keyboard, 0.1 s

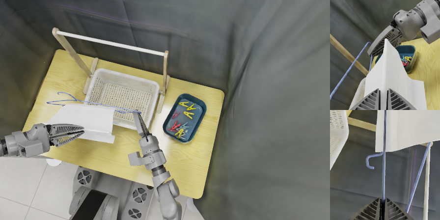R -120 947 204, -37 2 93, -23 -97 -7, 3. L -325 886 123, 79 53 30, 2 47 -88, 9. Camera 1247, 0 97 22, 100 0 0

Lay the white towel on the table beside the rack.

R> d5 f1 w4 x3 L> a4 f2 s2 x9
